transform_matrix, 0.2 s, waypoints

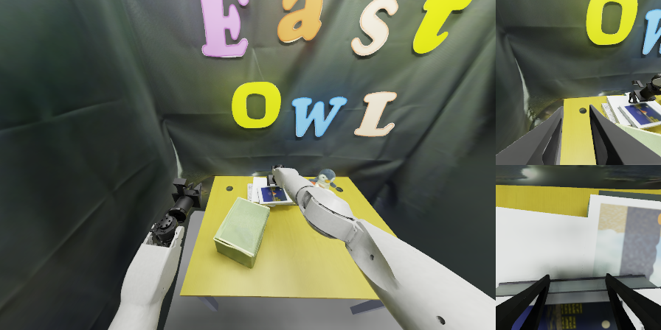R 868 -128 106, 41 1 -91, 2 -100 0, 76. L 576 287 393, 99 -11 -8, -11 -99 0, 35. Base. Camera 154 59 836, 79 1 -61, 1 -100 0
right matrix: 0.914 0.020 0.406 0.868 0.019 -1.000 0.005 -0.128 0.406 0.003 -0.914 0.106; gripper: 0.076
left matrix: 0.083 -0.106 0.991 0.576 -0.010 -0.994 -0.105 0.287 0.996 -0.001 -0.084 0.393; gripper: 0.035
base: 0.000 0.000 0.000

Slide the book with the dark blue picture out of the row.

right matrix: 0.923 0.020 0.383 0.859 0.020 -1.000 0.005 -0.129 0.383 0.003 -0.924 0.107
left matrix: 0.086 -0.097 0.992 0.577 -0.014 -0.995 -0.096 0.291 0.996 -0.006 -0.087 0.394; gripper: 0.036
